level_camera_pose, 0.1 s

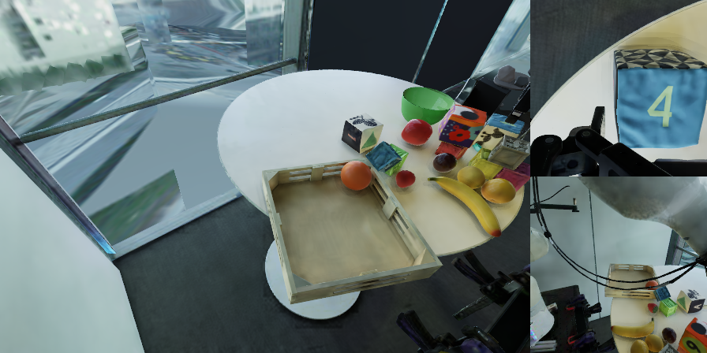R 694 397 621, 0 100 -1, -70 -1 -71, 87. Camera 498, 0 72 70, 100 0 0
R674599405500600499430499429087

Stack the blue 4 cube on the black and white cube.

R673601405500600499430499429087
